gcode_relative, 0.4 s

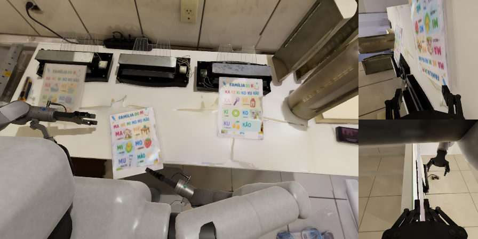R 142 -63 16, 39 92 -1, 0 1 100, 6. L 322 183 100, 9 -94 -34, -4 34 -94, 72. Camera 94 -201 762, 36 3 -93, 8 -100 0

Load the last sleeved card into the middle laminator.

T1 G91 G1 X46.9 Y-40.9 Z49.9 A-0.6 B0.1 C-3.6 S0.0
T2 G91 G1 X0.0 Y0.0 Z0.0 A0.0 B0.0 C0.0 S72.4
